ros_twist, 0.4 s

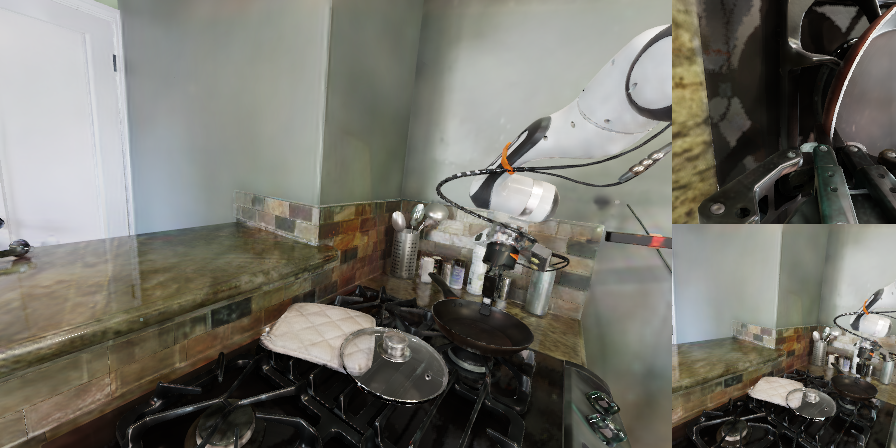R 391 -350 83, 1 46 -89, 1 89 46, 4. Camera 294 402 400, 60 -78 -19, -78 -62 7

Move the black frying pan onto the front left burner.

twist: {linear: {x: 0.000, y: 0.000, z: 0.008}, angular: {x: 0.00, y: 0.00, z: 0.00}}
gripper: {position: 0.000}
